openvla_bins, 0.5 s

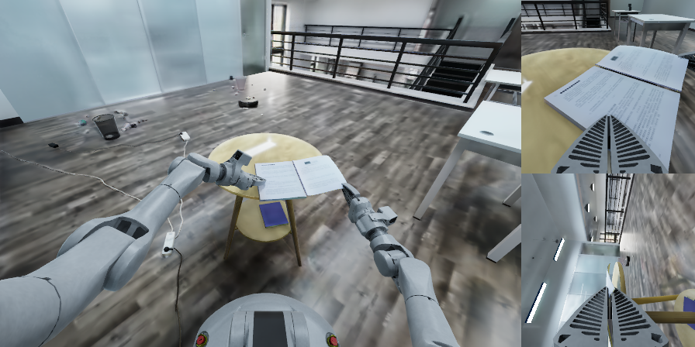R 343 52 859, -11 -59 80, 7 80 59, 3. L 11 33 898, 63 15 77, 64 46 -61, 0. Base. Camera 584, 0 -81 -59

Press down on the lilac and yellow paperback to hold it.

128 135 134 126 119 139 1 128 128 128 128 128 128 1 128 128 128
